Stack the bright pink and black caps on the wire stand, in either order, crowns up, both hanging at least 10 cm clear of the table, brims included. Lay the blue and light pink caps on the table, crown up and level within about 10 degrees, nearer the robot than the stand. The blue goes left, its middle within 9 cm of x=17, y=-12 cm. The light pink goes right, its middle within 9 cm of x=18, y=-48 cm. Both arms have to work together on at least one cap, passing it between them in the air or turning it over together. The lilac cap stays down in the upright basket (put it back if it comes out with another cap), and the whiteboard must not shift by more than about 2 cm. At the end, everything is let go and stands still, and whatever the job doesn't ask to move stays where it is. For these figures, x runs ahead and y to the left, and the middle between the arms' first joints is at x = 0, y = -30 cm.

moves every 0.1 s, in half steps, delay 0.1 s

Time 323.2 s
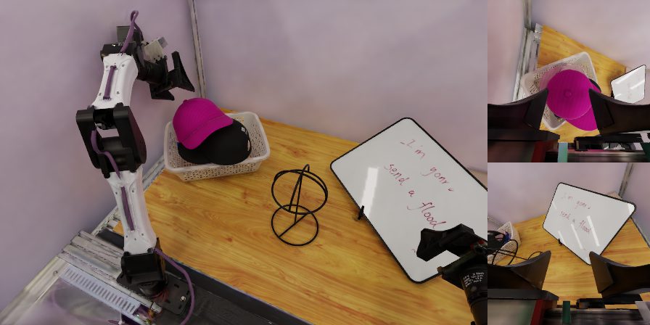C547 R600626311536521591586530459085 L448619438551560561584450479085

L504482494501504493500
L505484496502504495500
L505484496502504495500
L504488498
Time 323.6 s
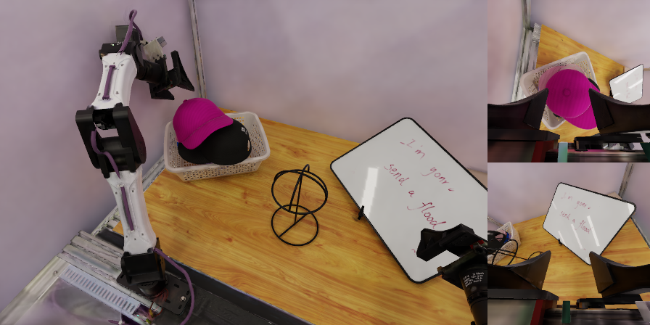C547 R600626311536521591586530459085 L448617438553559561583449478085

L504496498
hold
L500506500
L498506501
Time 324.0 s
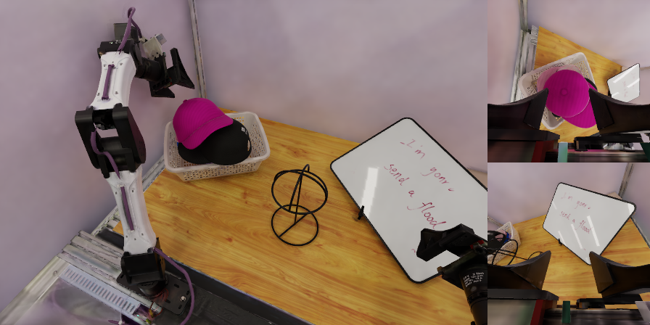C547 R600626311536521591586530459085 L449616438555558561582448476085

L498506501
L498504501
hold
hold
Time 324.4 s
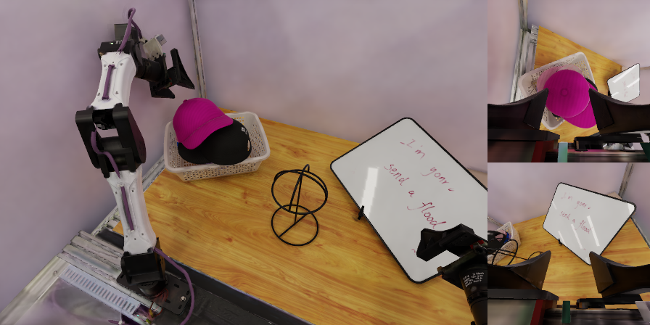C547 R600626311536521591586530459085 L449617438555558560582448476085

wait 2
L501512497
L505524496
L509540492
L509538492503500501500
L508516494507500501500
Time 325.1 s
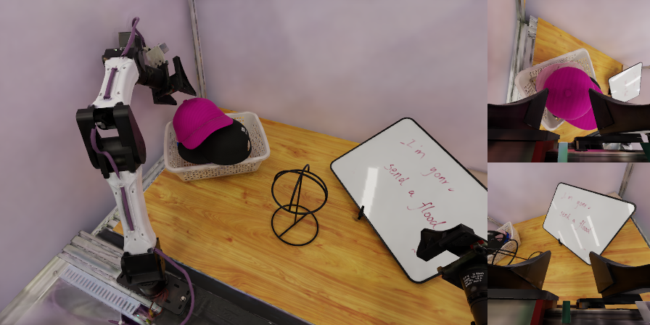C547 R600626311536521591586530459085 L450627436555562556581445480085

L509494501514500503500
L511486500516500502500
L511486495514502503500
L509488496512502503500
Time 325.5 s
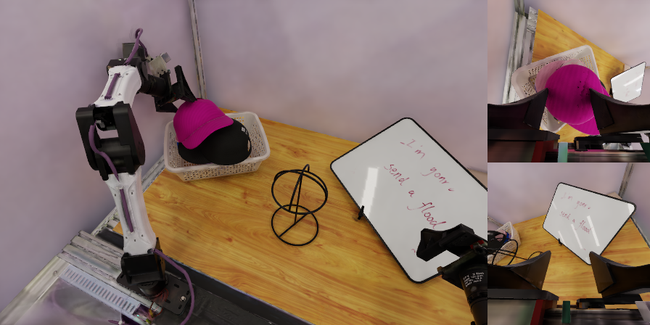C547 R600626311536521591586530459085 L450630436555561557581445480085

L509488496512502503500
L509490496511502504500
L510492493511500504500
L510494493510500502500
